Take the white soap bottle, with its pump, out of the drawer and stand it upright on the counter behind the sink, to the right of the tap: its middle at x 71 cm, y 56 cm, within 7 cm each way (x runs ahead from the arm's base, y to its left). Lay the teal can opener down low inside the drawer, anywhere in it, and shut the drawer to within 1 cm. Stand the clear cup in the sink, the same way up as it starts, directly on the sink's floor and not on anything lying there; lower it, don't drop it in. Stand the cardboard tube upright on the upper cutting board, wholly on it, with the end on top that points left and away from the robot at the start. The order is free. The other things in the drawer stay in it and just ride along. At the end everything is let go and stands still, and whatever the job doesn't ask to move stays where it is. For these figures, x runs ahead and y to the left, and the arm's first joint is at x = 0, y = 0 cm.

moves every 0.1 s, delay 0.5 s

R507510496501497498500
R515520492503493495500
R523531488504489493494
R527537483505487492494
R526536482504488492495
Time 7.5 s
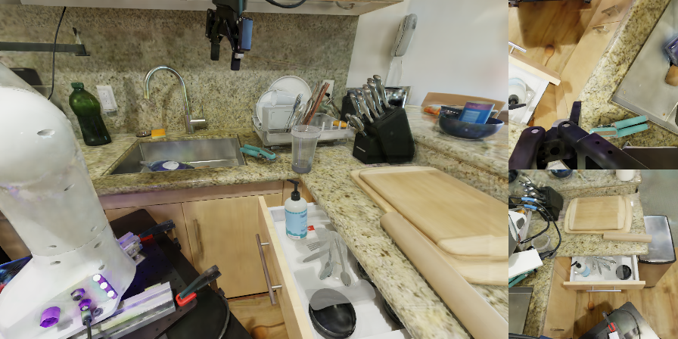C527 R484504397482597515438477575089e407440307

R526536482505487491500
R526535482505487490500
R525533483505487491500
R525534483505487491493
R526534483505486490493
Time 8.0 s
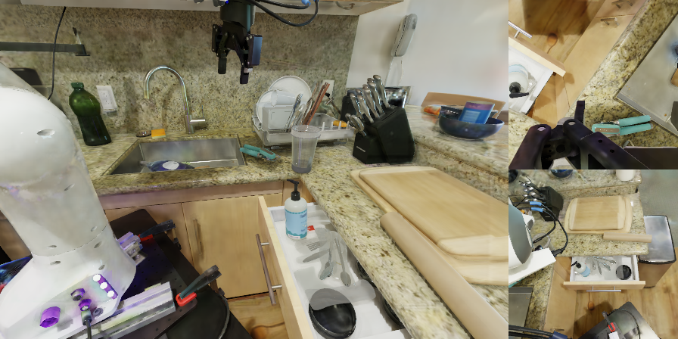C527 R491514395487597518429478567083e407440307

R525533484504487491494
R526535484504487491500
R528536485504486491500
R527535486504487491500
R528536486504486491492
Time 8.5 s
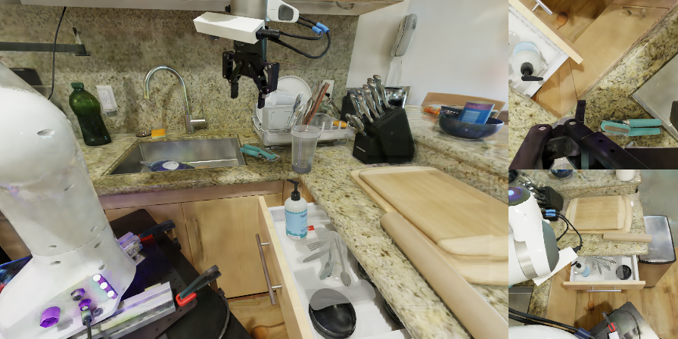C527 R500527389494597523418482554075e409440306

R528537487504486491492
R526535489504487492494
R526536490505487492500
R527536491506486492500
R526534491505487492500
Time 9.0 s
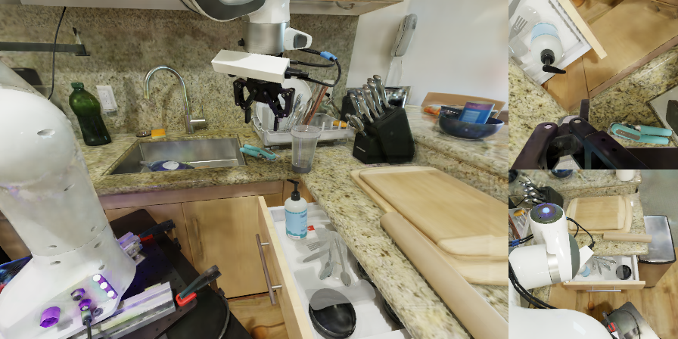C527 R510540383500596528409489540074e413439306

R527534490505488492493
R526532491504489492493
R524529492503489493494
R521525493502491493500
R517517496501493495500
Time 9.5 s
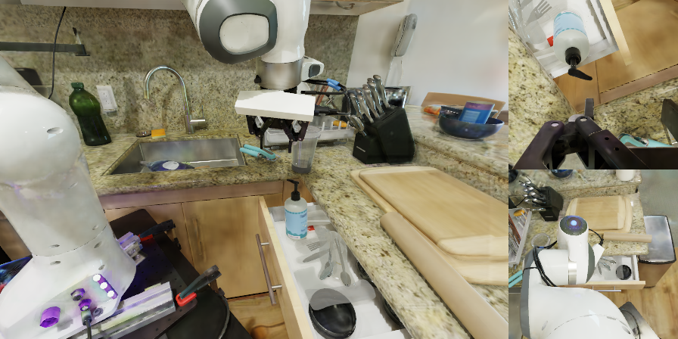C527 R519553378505594534403496524068e421438309

R517513497501494495500
R516510498501495496500
R517508498501496496500
R516508497501496496500
R516507497501497496500
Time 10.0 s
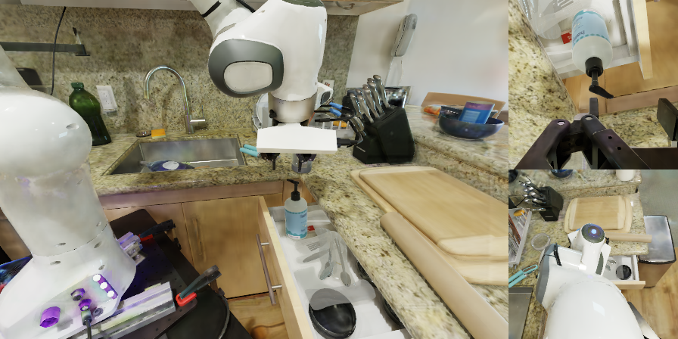C527 R525563374507592539401502513060e429438313

R515507497500497496500
R515507497500497496500
R514506498500497497500
R512503499500498497500
R511501500
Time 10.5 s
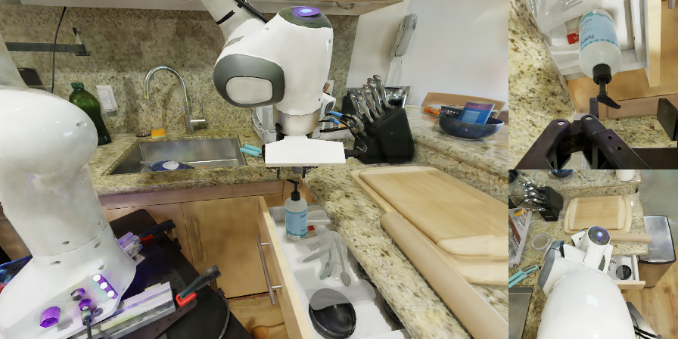C527 R527567374508591541400505508060e433438317

R509500501
R509499501
R509499500
R507499499
R505500500
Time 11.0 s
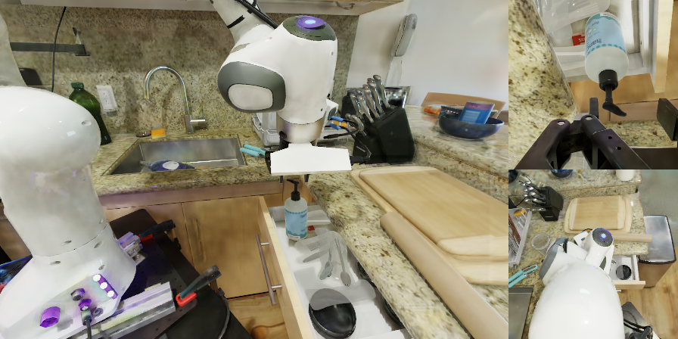C527 R529569373509590542400507505060e435438320

R502500500
hold
hold
hold
hold
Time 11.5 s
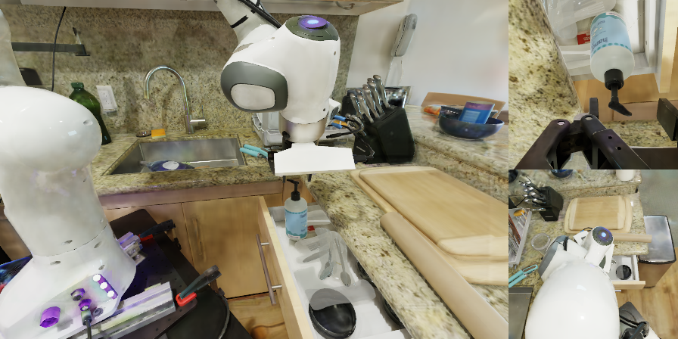C527 R531569373510590542400509505060e436438321

R501512505501500500494
R502523510501500500494
R505536515501500500491
R507545516
R508544515
R508541514497498501500
R507537514498498502500
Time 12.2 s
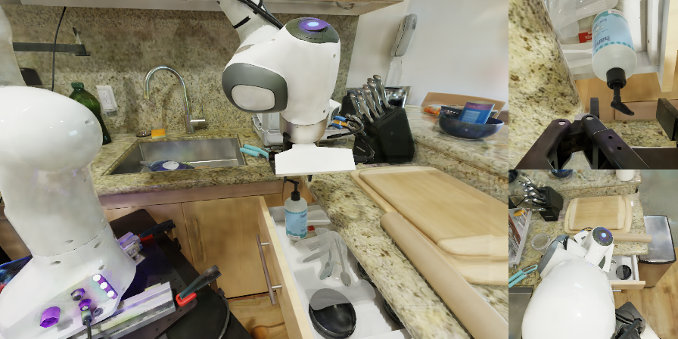C527 R531570374510589545401509506054e437439326

R505527511
R504518507
R503510503
R501504502
R500501501503500502460
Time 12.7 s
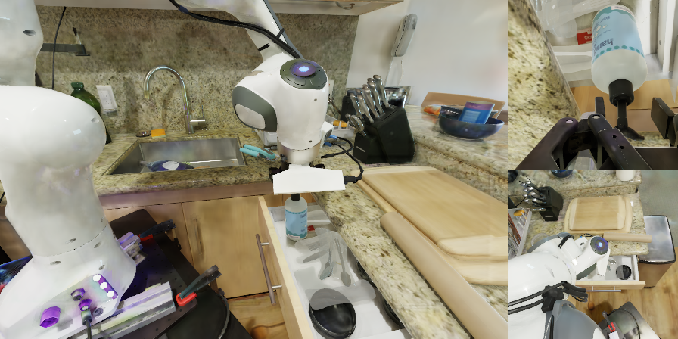C527 R533583380512589544401510506050e443443344

R499500502503500502460
R498500502503499502460
R498500502502499502462
R498500501502500501472
R498500501501500501473
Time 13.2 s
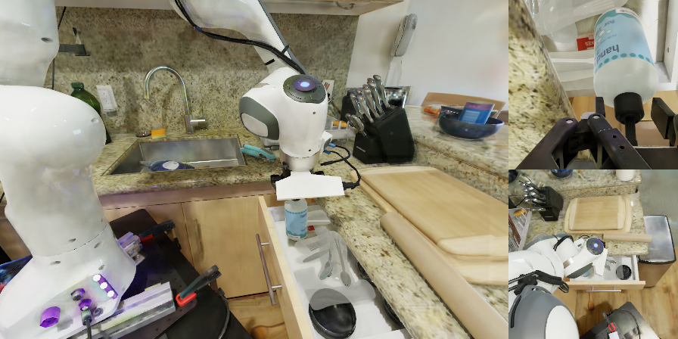C527 R534588381512590542401510505048e446446353

R498500502500500500473
R497500502
R497500501
R498500500
hold
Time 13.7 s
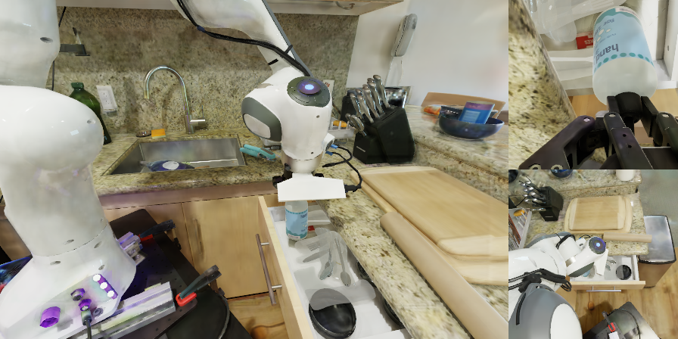C527 R534588381510589544401509505027e446447353

R497487499
R496474499
R495460498
R495448499
R494457500503502500490
R492470500504502500490
R492485498503502501490
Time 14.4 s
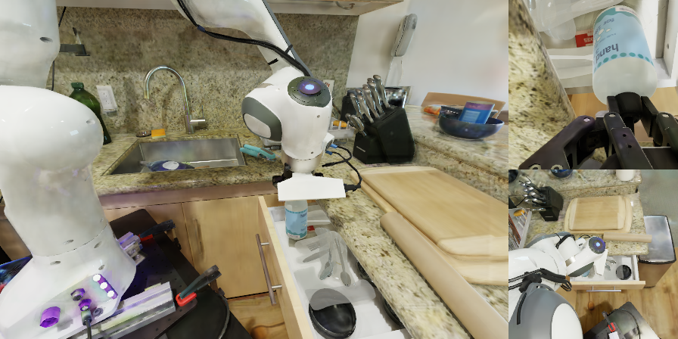C527 R534587382509590544400509504027e445445350

R493495497
R496498497
R498499497
R499498498
R500497499
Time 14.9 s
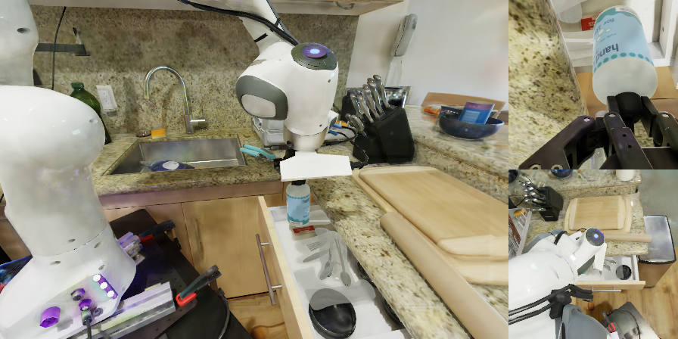C527 R534575382509589546400509503027e441441339

R500498499
hold
hold
hold
hold
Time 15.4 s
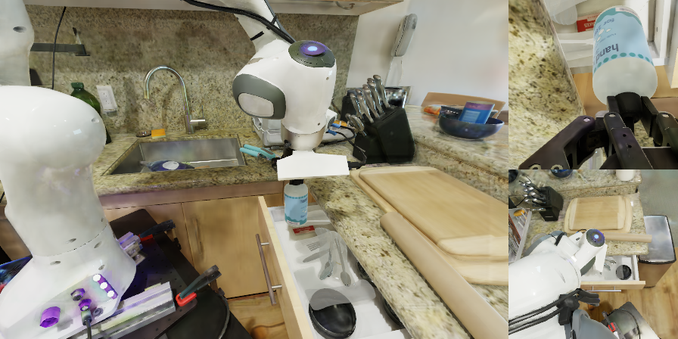C527 R533575382509589544400508504027e440440336

hold
hold
R499488505
R498476509
R496454517501501500490
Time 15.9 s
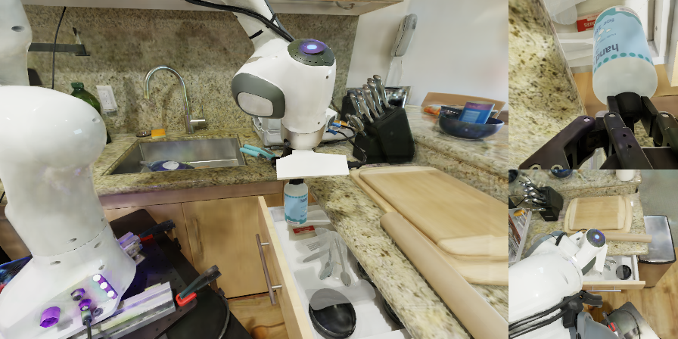C527 R533574381509589545400508505027e439440334

R494436523504502501490
R490425529506502501490
R488421530507502501490
R482432534506501502490
R478444538504501504490
R477465540502501504490
R478482541500501504490
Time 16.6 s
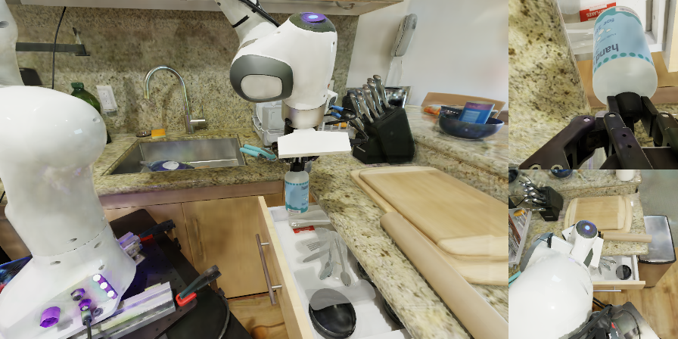C527 R533560387510590542400509505027e436439324

R482495536499500504490
R484501537498500503490
R485504541499501503490
R488505541499502503490
R488506545499502502490
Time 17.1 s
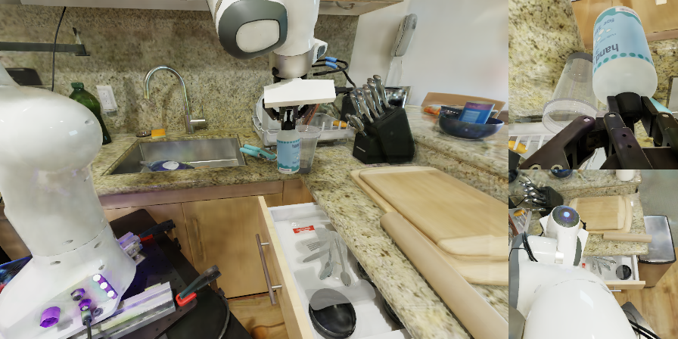C527 R525539403510586550401508507027e428438311

R489506547
R490506546499502502490
R490507547499502502490
R490507548499502503490
R491507546499502502490
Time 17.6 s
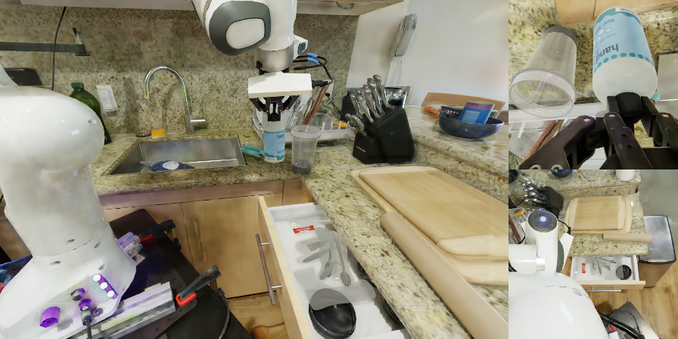C527 R517538416508586550400505506027e428438314

R490508548500502502490
R489508550
R489509548
R489509549499502502490
R488509550499502503490
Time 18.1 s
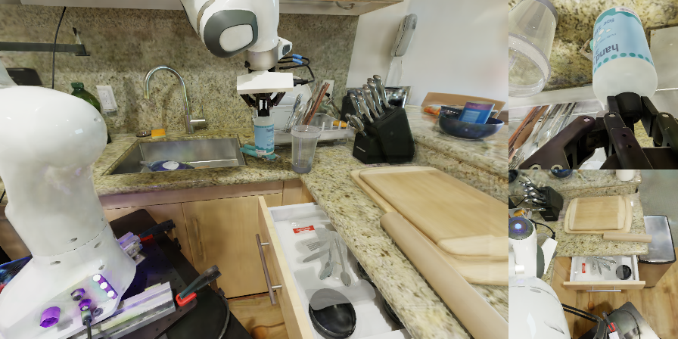C527 R510538431507586551400504506027e429438321

R489510548499502503490
R489510550
R488511551500501502490
R488512549
R487513551
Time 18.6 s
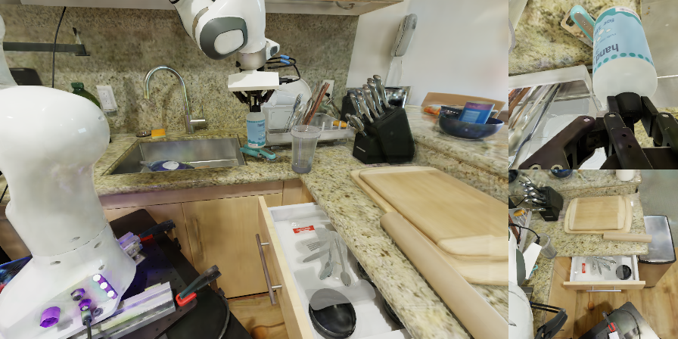C527 R503537446507585552400503507027e430438329

R486514552
R486514550499502502490
R485515551499502502490
R485515552499502502490
R486516549
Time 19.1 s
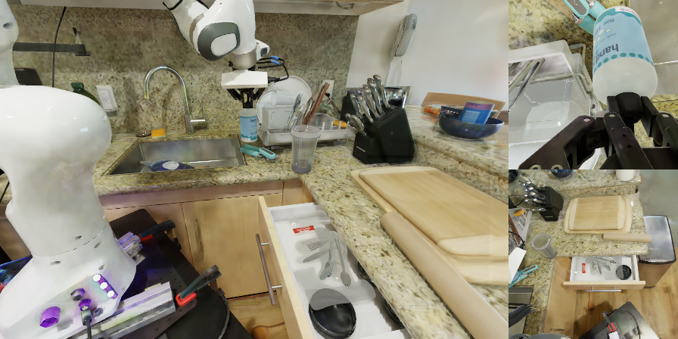C527 R496537461506585553400503507027e430439339

R485516550
R485517551
R486518549
R485519550
R484520551
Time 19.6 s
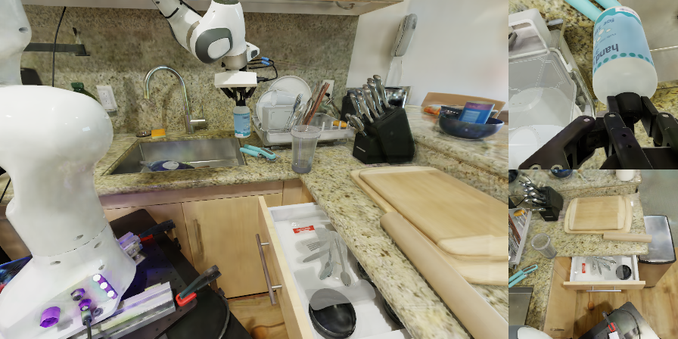C527 R488538476506584553400502507027e429441349

R485520549
R484520550
R484521551
R485521548
R483522549
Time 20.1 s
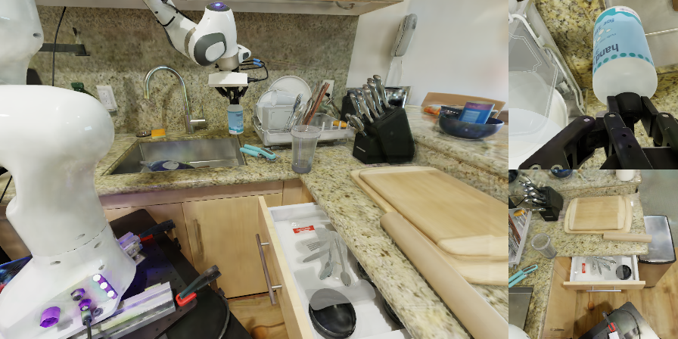C527 R480539491505584554400501508027e428445359

R482523550
R483523547498501502490
R482524548497500502490
R481524549497500502490
R482524546496500502490
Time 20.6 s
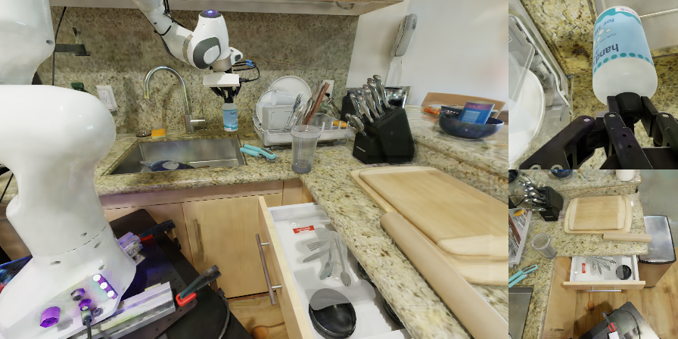C527 R473540506506584554400502508027e427451369

R481524548496500502490
R481525549496500502490
R483525547496500502490
R483526548496500502490
R482527548496501502490
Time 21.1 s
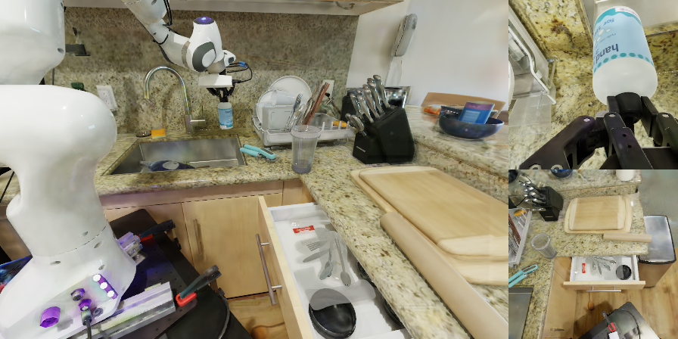C527 R465542521507583556400502509027e425458379

R483527547496501502490
R486531542496501501490
R490534535497500501490
R494536528497500501490
R496535522496500501490
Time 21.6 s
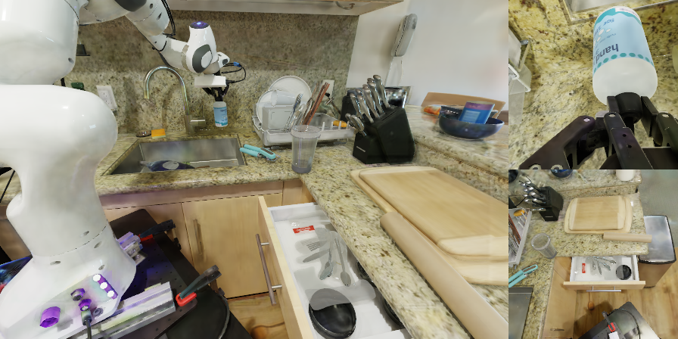C527 R456543535506583555400501508027e423468388

R498531517496501502490
R501529512496501502490
R504529508496501501490
R505530505496501501490
R506531504496501502490
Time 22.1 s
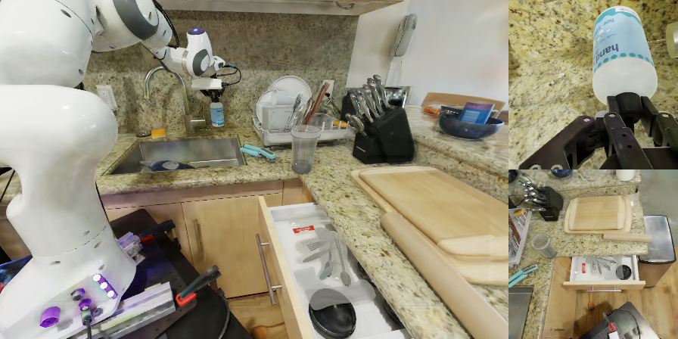C527 R451548547506583555400501508027e422479396

R505530503496501502490
R506528502496501502490
R506526502496500502490
R506524501496500502490
R506523501496500502490
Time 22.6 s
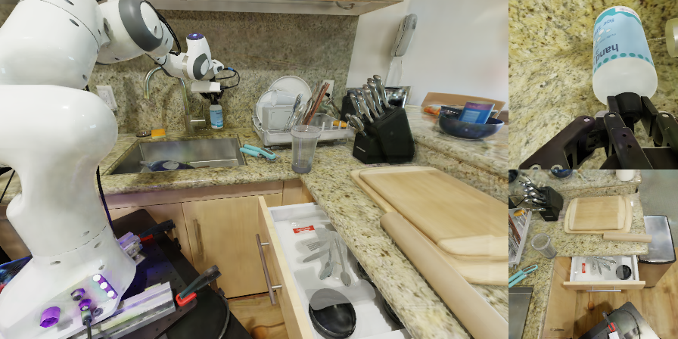C527 R449551549506583555400502508027e422484398

R505522500496500502490
R505522500496500502490
R505522500496500502490
R504519501497500502490
R502511503
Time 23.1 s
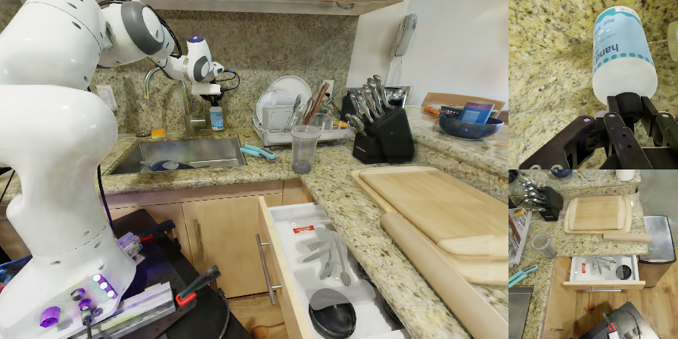C527 R449553550506583555400502508027e422486399

R498504503
R497504501
R497504500
R497504499
R497504498
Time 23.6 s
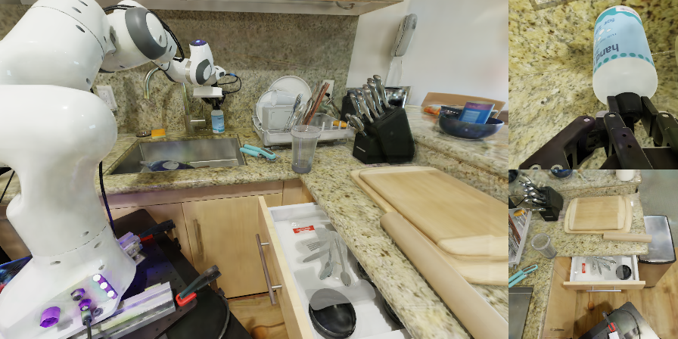C527 R451557550506585553400501509027e423489400

R498504498
R498504498
R498504498
R498504498
R498504498
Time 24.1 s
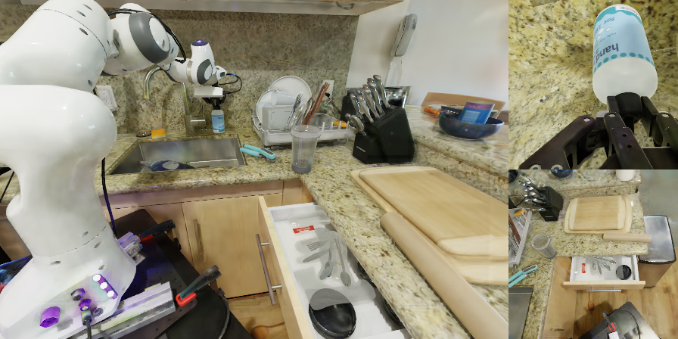C527 R451557551505585553400501508027e424490401

R498503498500500500533
R498501498500500500533
R498501498500500500533
R500497498500501500525
R502486491500501500515
R503474484500501499506
R506463468500502500500
R509452453499503500500
R514455443498504500500
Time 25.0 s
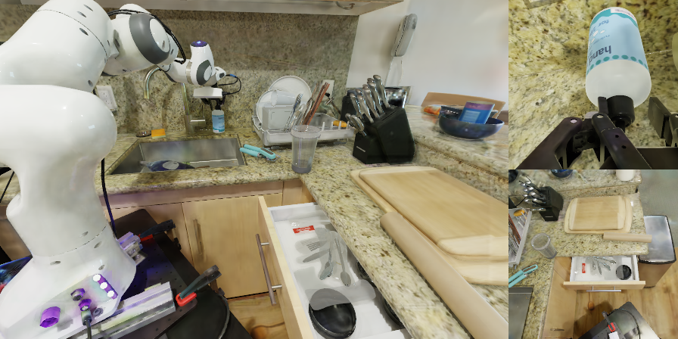C527 R449558551504585552400500508054e424490400

R518462436496504500500
R519473437496504499500
R521481437496504499500
R522484437496504499500
R521484441496504499500
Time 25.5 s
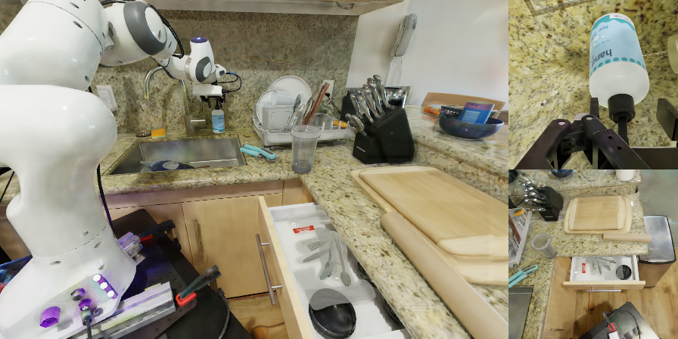C527 R451553545504586551401498510060e424482397

R522483441497504498500
R522482440497504498500
R520482443497504499500
R520482442497504499495
R521482440497505500495
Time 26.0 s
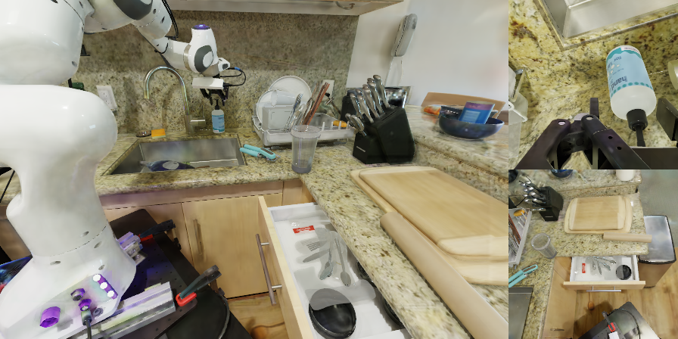C527 R458549528504590544401496517060e424467387

R519483442497505500495
R519484440496505500500
R518484439496505501500
R517485442496505501500
R518485441496505501500
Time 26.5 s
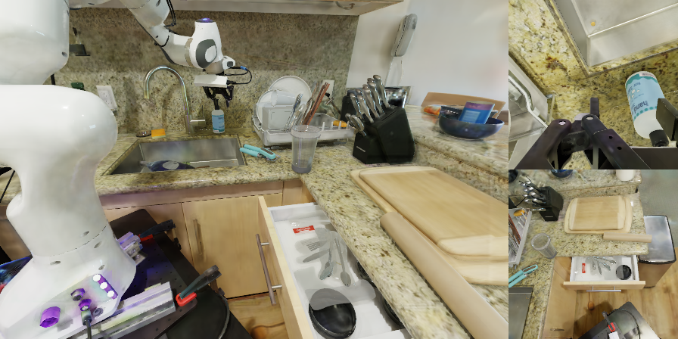C527 R465548513505592539402497521055e424458379

R518485440496506501500
R517486443496505502500
R519486442496505502500
R521486442496506502500
R521487445496506502500
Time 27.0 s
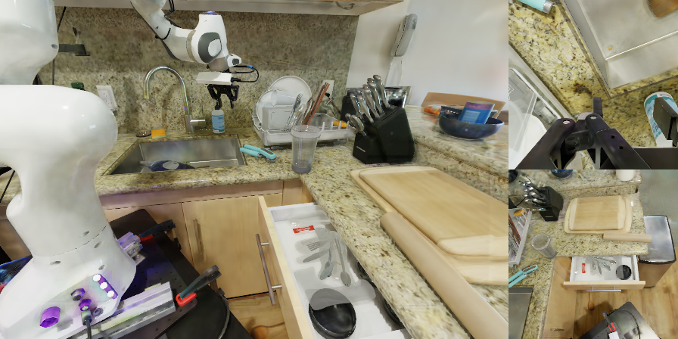C527 R473546497506594533404497527054e426451370

R523487446496506502495
R525487447496506502495
R525488450497505501500
R527489451497505502500
R529489451496506502500
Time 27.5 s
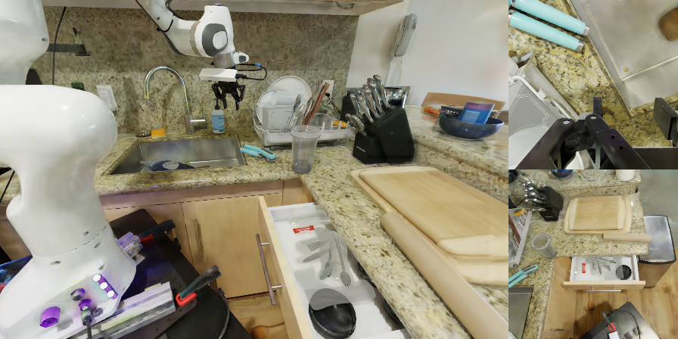C527 R481545481506596526406497533054e428446361

R528490455496505502500
R531490457496505501500
R533490458496504501500
R533490461497504501500
R536489464497504502500
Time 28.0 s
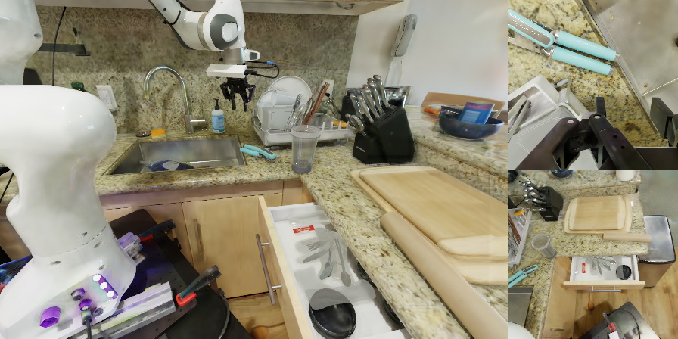C527 R491543467505598520408497540049e430444355

R539488466496503502500
R539488470496502501500
R543490474496502501495
R546493477496503501495
R545495480496503501500
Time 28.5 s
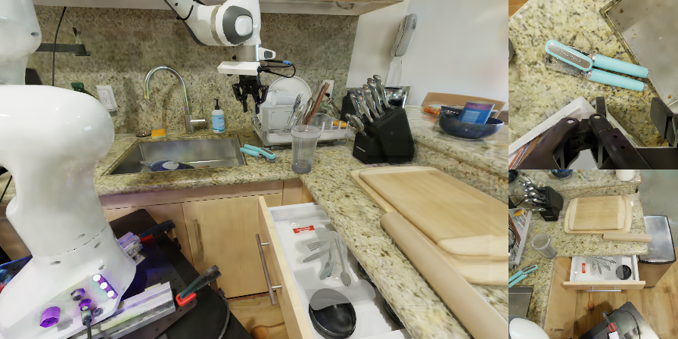C527 R503543455504599513412497547049e433443353

R547496481496503501500
R546496483496503501500
R544496485497503502500
R534495489
R528500492499501501500
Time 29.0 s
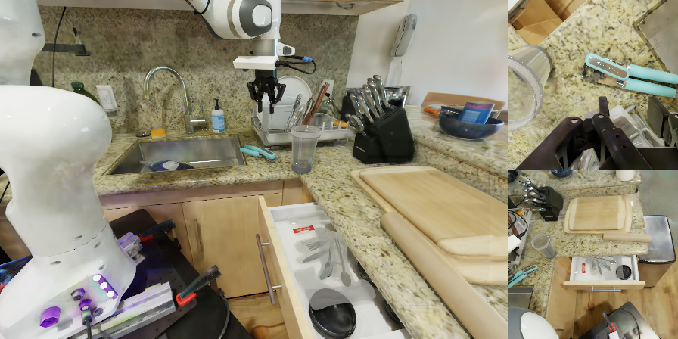C527 R517541445503600507415499552044e436445355

R523503493
R521505493499500500500
R519505493
R518503493
R516500494500500500500
